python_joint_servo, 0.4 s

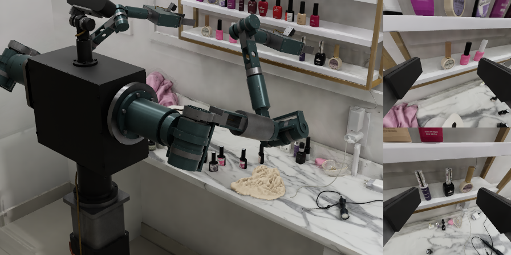R joints -26 83 60 -98 -10 96 36, 736 -251 472, 91 -25 -32, -26 -96 -1, 80. L joints -138 -69 128 -113 -14 66 -33, 735 262 470, 91 -33 -24, -34 -94 -1, 79. Torso joints 110. Base. Head 0 37. Camera -887 -1243 1061, 67 61 -43, 67 -74 0
right.servo_j([-0.451, 1.447, 1.039, -1.713, -0.166, 1.683, 0.625])
right.gripper.move(0.080)
left.servo_j([-2.415, -1.197, 2.241, -1.968, -0.242, 1.152, -0.582])
left.gripper.move(0.079)
torso.move(0.110)
base.move(0.000, 0.000, 0.000)
head.move(0.000, 0.650)

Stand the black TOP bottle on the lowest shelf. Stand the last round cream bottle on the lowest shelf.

finish()
